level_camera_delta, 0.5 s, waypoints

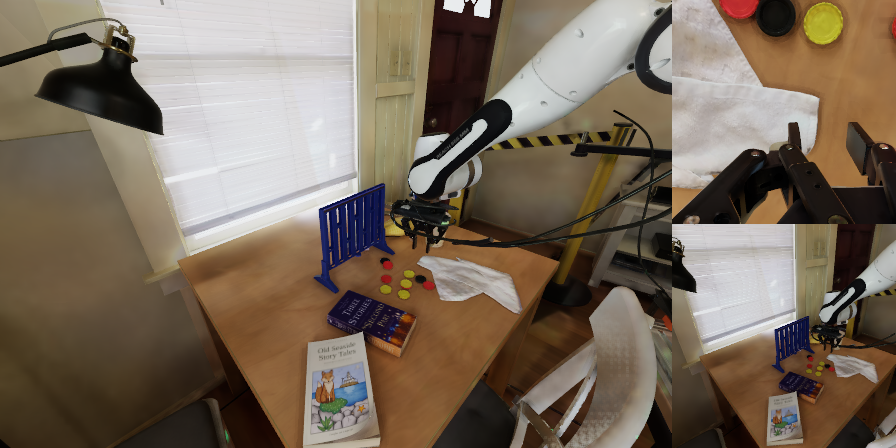R 243 478 728, 0 100 0, -81 0 59, 40. Camera 537, -2 46 89, 100 5 0

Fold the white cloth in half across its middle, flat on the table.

R501541500500500500501
